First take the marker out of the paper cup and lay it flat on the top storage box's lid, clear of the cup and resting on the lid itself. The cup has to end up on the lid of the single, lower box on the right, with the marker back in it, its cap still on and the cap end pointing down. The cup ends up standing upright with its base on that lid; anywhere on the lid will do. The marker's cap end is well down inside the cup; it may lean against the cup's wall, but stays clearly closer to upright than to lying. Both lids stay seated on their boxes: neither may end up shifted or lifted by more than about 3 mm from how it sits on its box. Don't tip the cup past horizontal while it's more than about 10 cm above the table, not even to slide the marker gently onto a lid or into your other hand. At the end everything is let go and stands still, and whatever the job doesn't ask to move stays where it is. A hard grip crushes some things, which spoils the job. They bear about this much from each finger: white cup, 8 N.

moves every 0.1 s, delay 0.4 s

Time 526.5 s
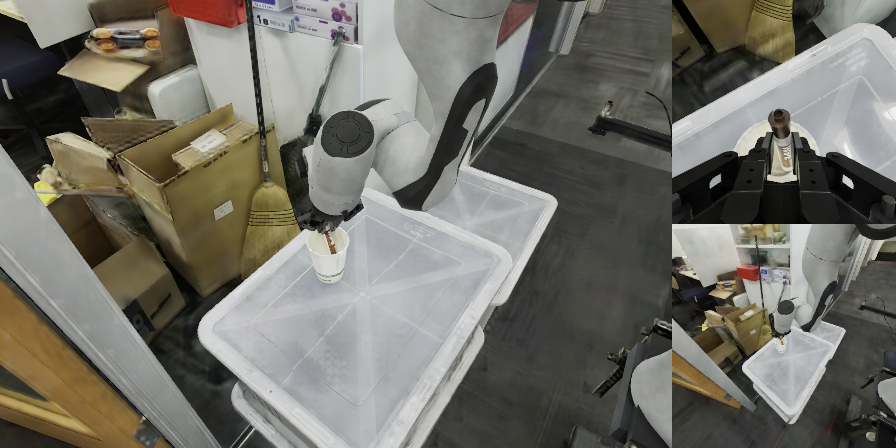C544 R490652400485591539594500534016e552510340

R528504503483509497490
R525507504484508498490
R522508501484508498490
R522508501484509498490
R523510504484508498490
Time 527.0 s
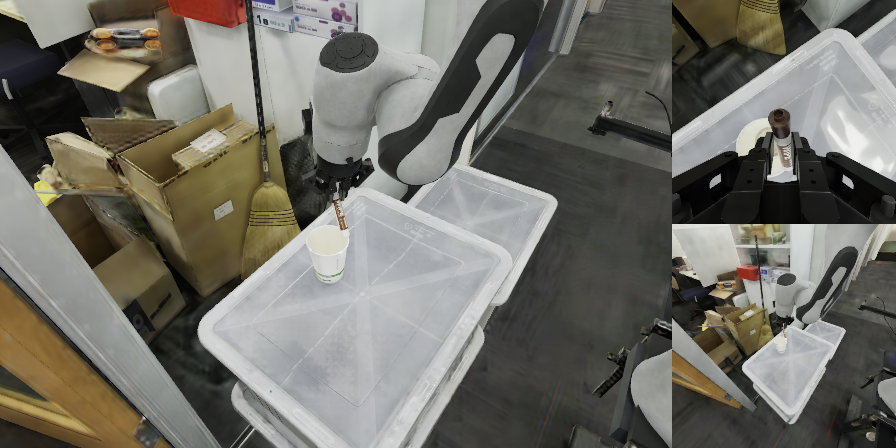C544 R497632401491596528597502525016e570495341

R523511504484508498490
R522515503484509500490
R523516504484508500490
R523519504484508501490
R522520504484509501490
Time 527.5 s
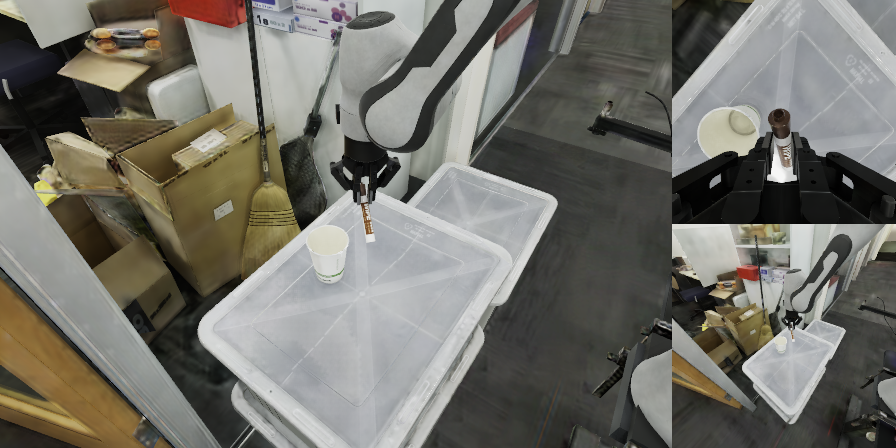C544 R510637404498600500600502508016e580498351

R522522505485508502490
R522523504485508502490
R512514503491505501490
R511514503491504502490
R514517501489506502490
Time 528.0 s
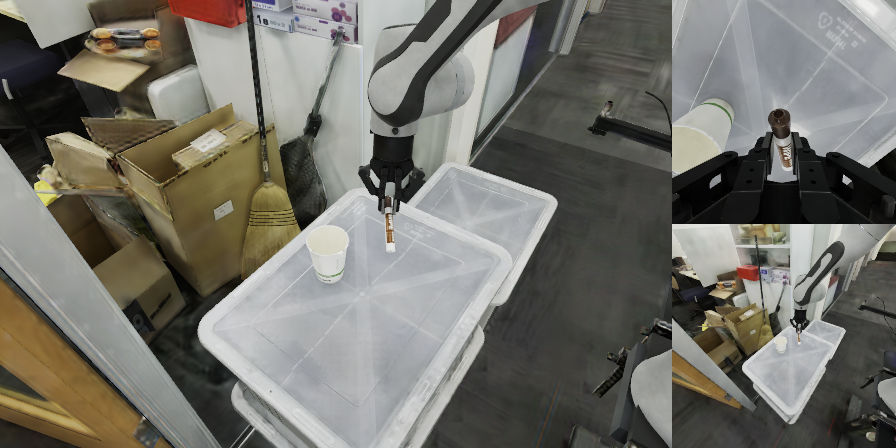C544 R523648406495596472599503490016e588507363

R515517502490505502490
R518521506491506502490
R515519502489507501490
R511515502491505501490
R512518505493503501490
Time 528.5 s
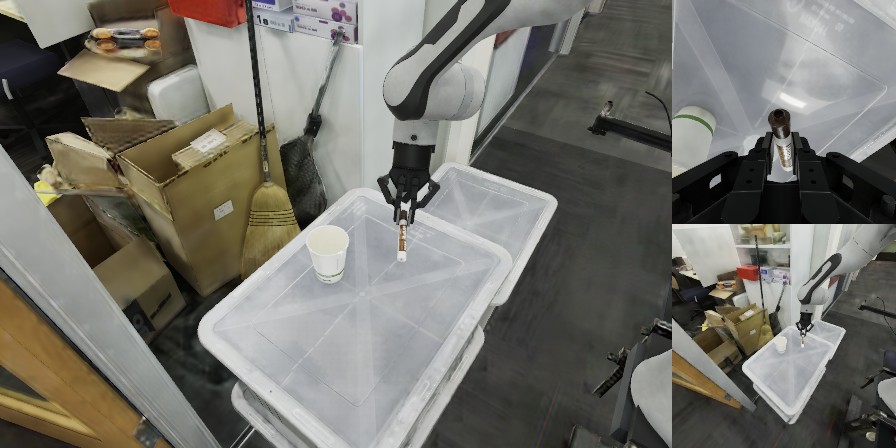C544 R532658408487588454597503477016e594518372

R507515501494502500490
R505513501495502500490
R505515502
R503511501
R500510500499500500490
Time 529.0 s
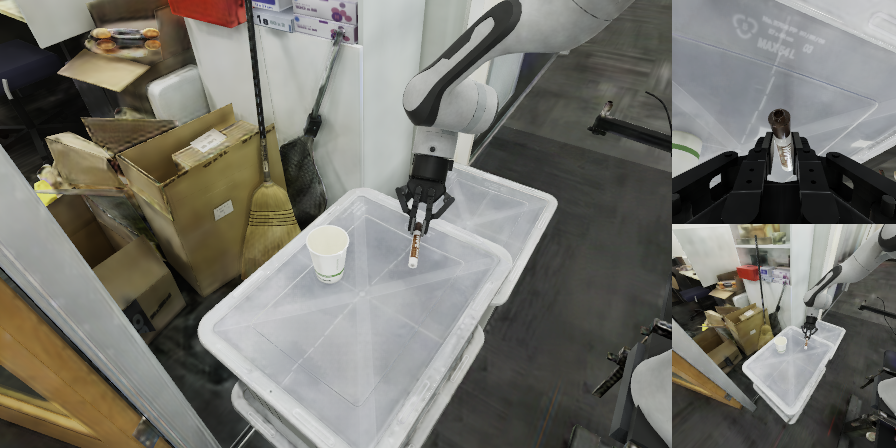C544 R539668409479579442595501468016e600531378

R501509500
R502507500
R501505500
R500505500
R500508500
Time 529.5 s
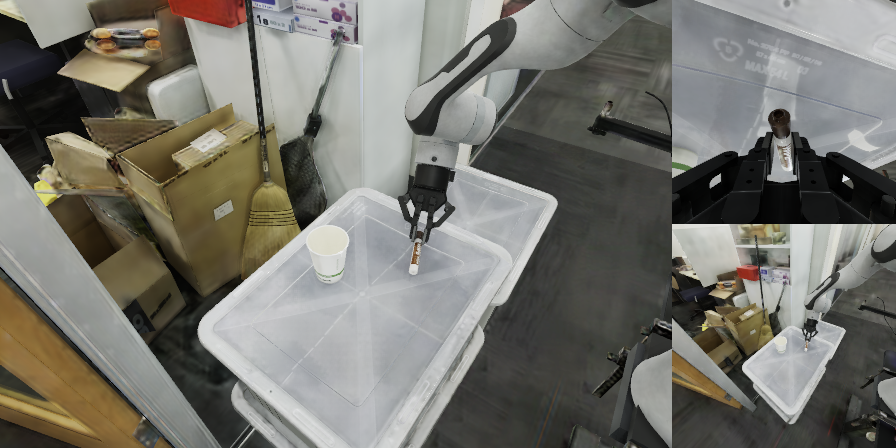C544 R540674410478577440594500466016e600537380

R501508501
R501504501
hold
hold
hold
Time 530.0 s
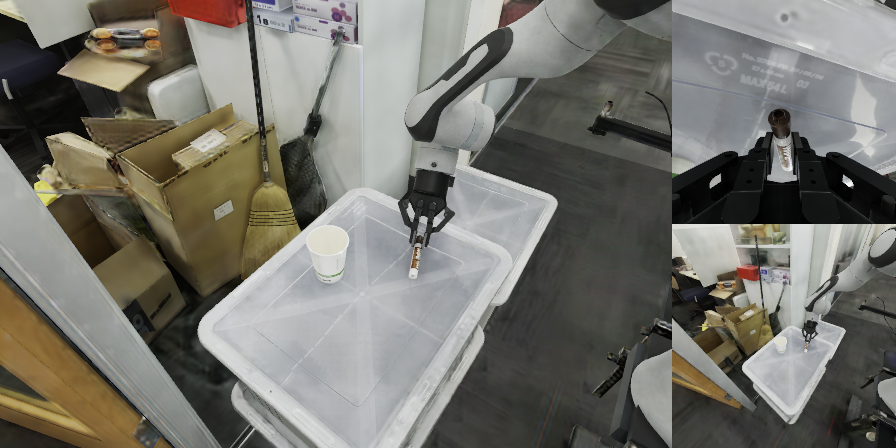C544 R540678410477576439594501465016e599541381

hold
hold
hold
hold
hold
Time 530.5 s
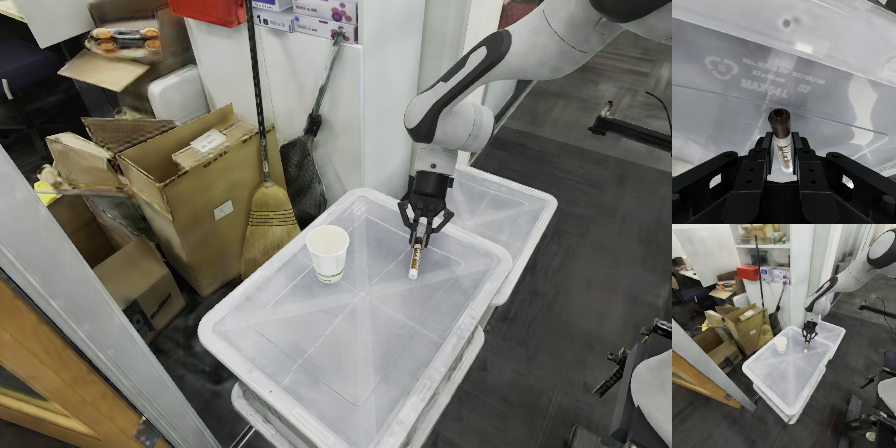C544 R540679410477576439594500466016e599542381

hold
R500500499500500500515
R500499499500500500515
R500499499500500500515
R499498500500500500507
R498489498504500499500
R497480496507500498500
R497478491512500495500
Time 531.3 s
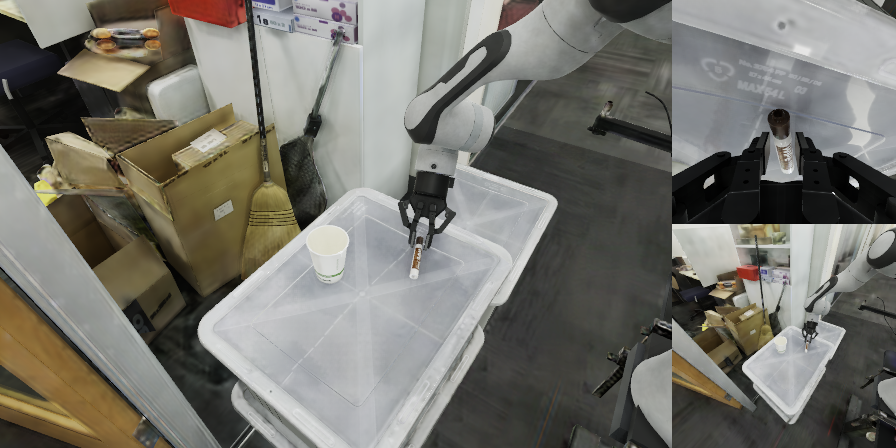C544 R541679410478577439594500466024e599542381

R497483490515500494500
R498495489517500494500
R499501489517501494500
R499502492517501493500
R498501492517500493500
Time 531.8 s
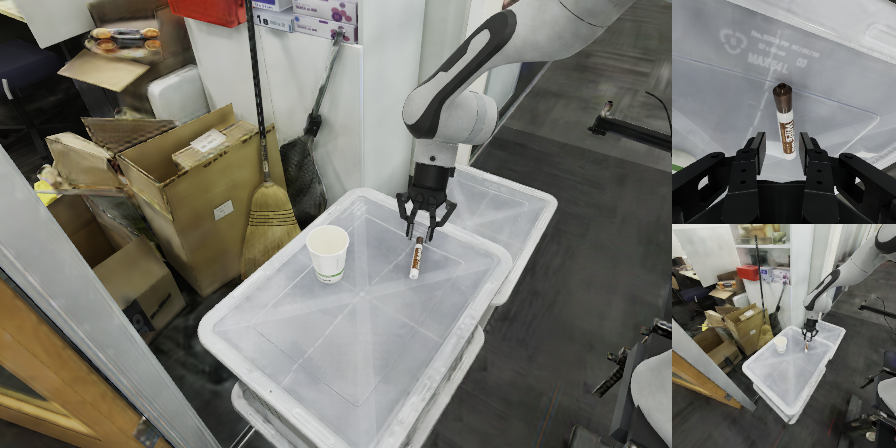C544 R540672409482585450594500466031e597529377

R497500492517500493500
R499501492517500493500
R500501492517500493500
R499500493517500493500
R498500493517500493500
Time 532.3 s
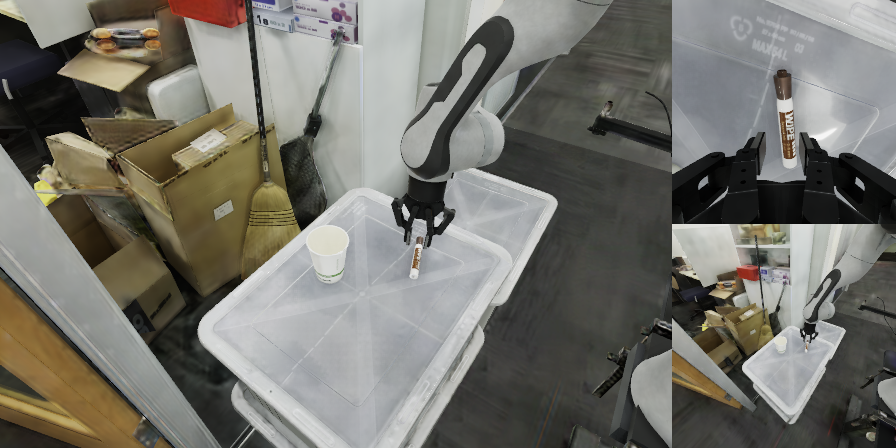C544 R538671404492597479594501466031e585516368

R499501493518500493500
R499501493518500493500
R499501493518500493500
R499501494517501493500
R499500495515501494500
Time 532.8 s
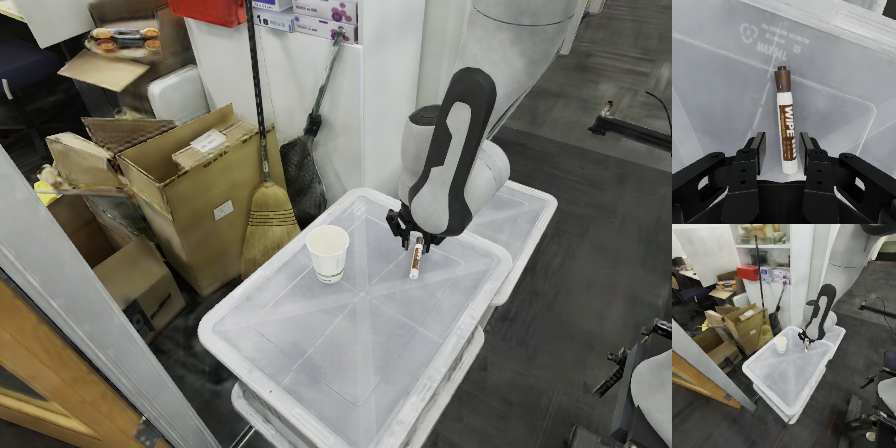C544 R537671400503599510594500466031e562513352

R500501497510500496500
R501500498510500496500
R502499499512500495500
R499500496510500496500
R497502492507500497500
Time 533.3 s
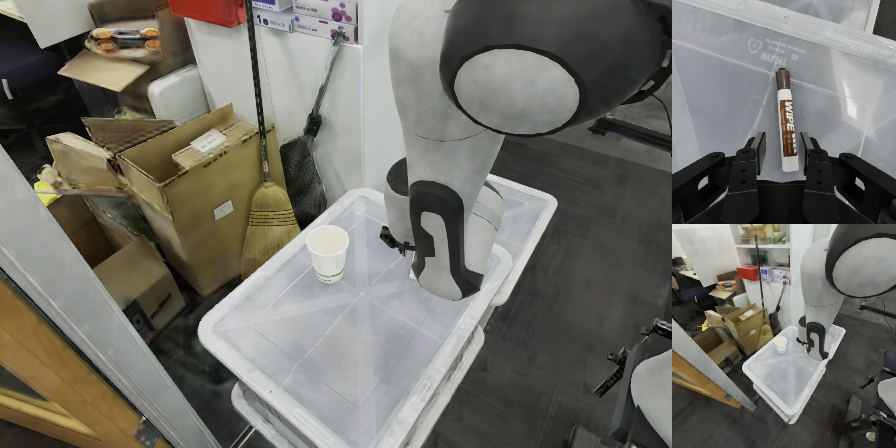C544 R535671397513592536594500466031e537521324

R502500500505501498500
R503498505504501498500
hold
R500502498
R502500502
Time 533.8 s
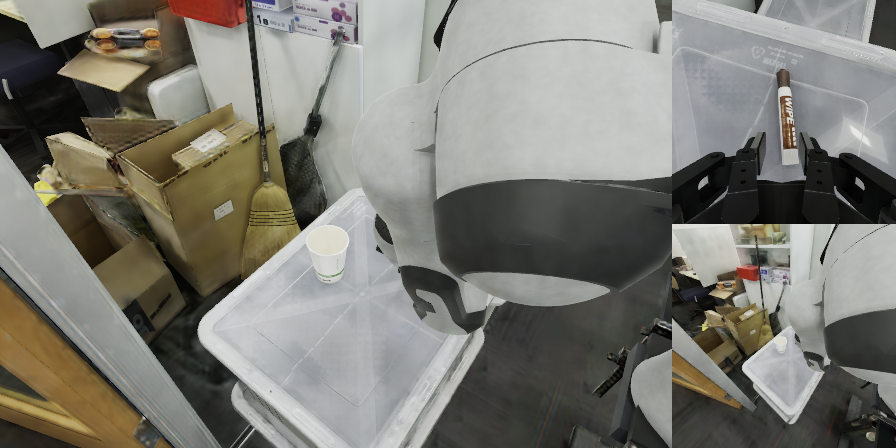C544 R535671394518584551594500466031e529532302

R502501502
hold
R499501498
hold
hold
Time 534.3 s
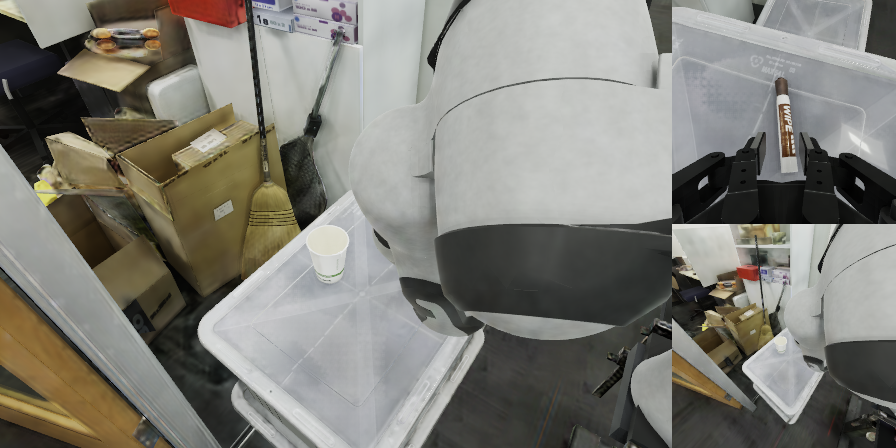C544 R535670395520582554594500466031e529534299

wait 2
R502506499500497500500
R503512498500495500500
R503511498500496501500
R502510499500498501500
R499507500500498501500
R500510499
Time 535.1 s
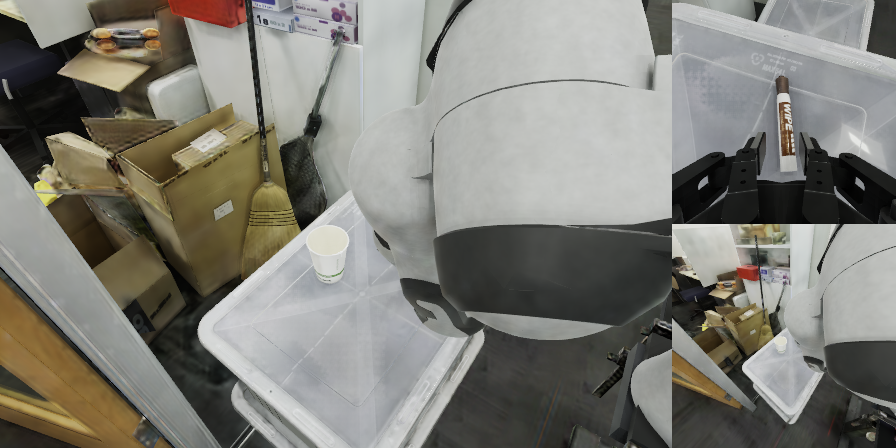C544 R535671395519582553594499467031e529535300

R501510500500498500500
R500508501
R499508501
R500509500
R500507500
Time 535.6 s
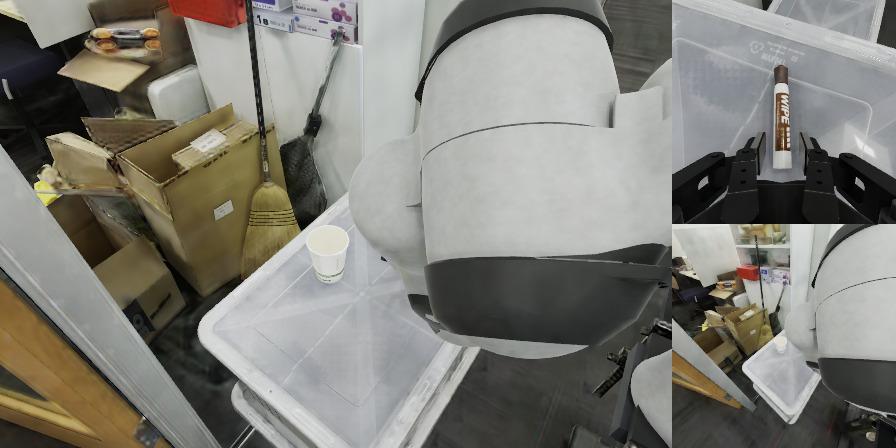C544 R537676393516582555596500472031e527541300

R499503500
hold
hold
hold
hold
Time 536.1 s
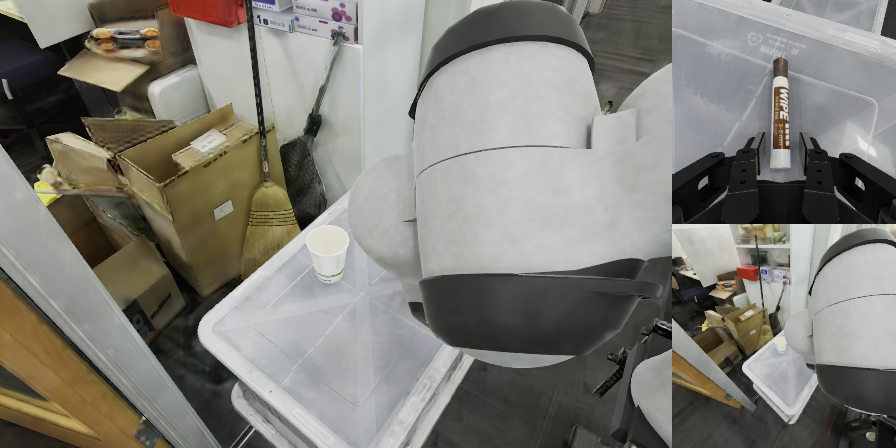C544 R537680394516582555596500473031e527544301

R500500500500499500469
R500500501500499500469
R500500500500500500473
R501501500500500500482
R500501500500500500483
R500501500500500500483
R499489500499500500483
